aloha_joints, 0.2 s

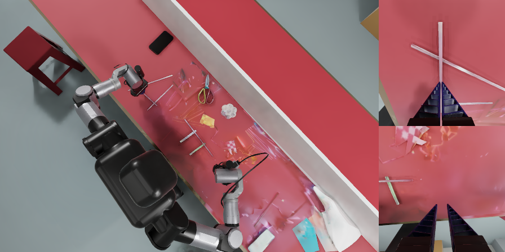R joints -42 -58 46 -112 -63 90 -35, 296 -231 102, 0 0 -100, 0 -100 0, 26. L joints 4 62 -7 -89 64 70 -10, 232 472 19, 1 0 -100, 98 17 1, 5. Camera 211 -63 1498, 9 12 -99, 80 -60 0
[0.075, 1.079, -0.118, -1.554, 1.119, 1.217, -0.180, 0.05, -0.727, -1.009, 0.802, -1.949, -1.107, 1.565, -0.606, 0.25]

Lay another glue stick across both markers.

[0.075, 1.079, -0.117, -1.550, 1.123, 1.217, -0.175, 0.00, -0.727, -1.009, 0.802, -1.949, -1.107, 1.565, -0.606, 0.25]
